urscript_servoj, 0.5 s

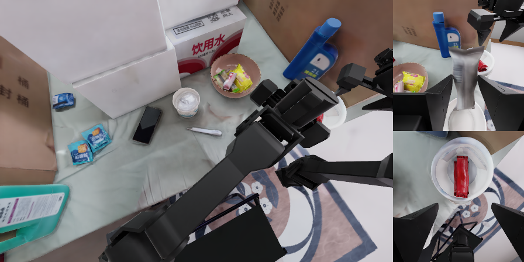R joints -53 83 83 -86 0 0, 154 -506 205, 5 -6 -100, -79 -62 -1, 85. L joints -72 127 118 -19 0 0, 199 -299 241, 28 -84 -47, -95 -31 -1, 38. Camera 117 20 594, 30 -12 -95, -37 -93 0
servoj([-0.9164, 1.4488, 1.4535, -1.4992, -0.0084, -0.0063]) # right
rq_move(2) # right
servoj([-1.2560, 2.2113, 2.0527, -0.3268, -0.0072, 0.0035]) # left
rq_move(143) # left

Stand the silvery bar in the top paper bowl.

rq_move(0) # right
servoj([-1.2536, 2.2184, 1.9273, -0.1918, -0.0013, 0.0073]) # left
rq_move(153) # left
